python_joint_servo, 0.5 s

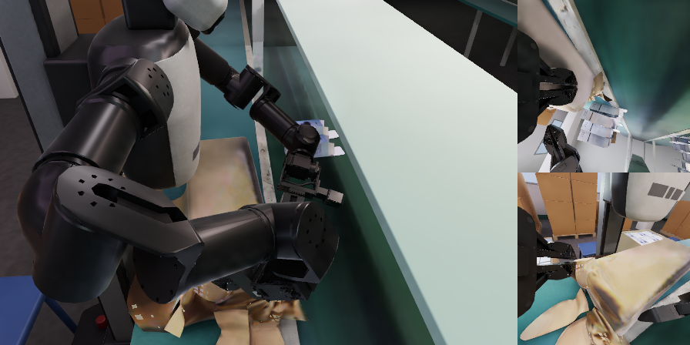R joints -36 -93 58 -130 -45 52 79, 121 -292 194, -59 50 -63, 63 -21 -75, 3. L joints -47 22 -74 -74 138 52 22, 274 -157 85, -30 -81 -51, 4 -55 84, 3. Camera 181 -809 818, 6 81 -58, 100 -7 0
right.servo_j([-0.636, -1.623, 1.015, -2.265, -0.778, 0.908, 1.373])
right.gripper.move(0.003)
left.servo_j([-0.815, 0.376, -1.299, -1.285, 2.413, 0.905, 0.382])
left.gripper.move(0.003)

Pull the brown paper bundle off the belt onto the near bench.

left.servo_j([-0.802, 0.367, -1.341, -1.314, 2.408, 0.937, 0.377])
